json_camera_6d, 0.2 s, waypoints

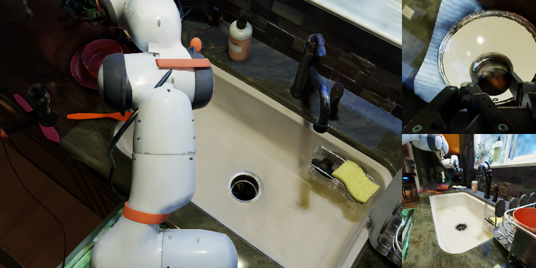R -178 -364 1410, -1 34 94, -100 4 -2, 43. Camera 1098, 0 -50 -87
{"arm": {"position": [-0.178, -0.364, 1.410], "rotation": [0.047, 0.941, -0.336, -0.999, 0.042, -0.021], "gripper": 0.043}}

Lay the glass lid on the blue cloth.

{"arm": {"position": [-0.172, -0.370, 1.405], "rotation": [0.048, 0.940, -0.338, -0.999, 0.043, -0.022], "gripper": 0.003}}
